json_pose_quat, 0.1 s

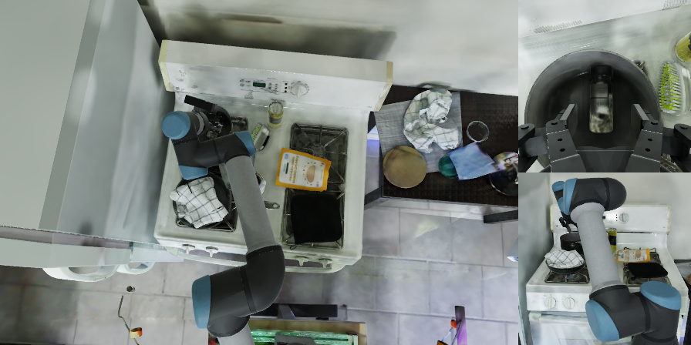R 780 380 330, 37 -16 -92, -25 -96 7, 53. Camera 351 165 1597, 21 2 -98, 10 -99 0
{"arm": {"position": [0.780, 0.380, 0.330], "rotation": [0.061, 0.972, -0.118, 0.195], "gripper": 0.053}}

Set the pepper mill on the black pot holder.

{"arm": {"position": [0.780, 0.381, 0.325], "rotation": [0.063, 0.972, -0.117, 0.193]}}
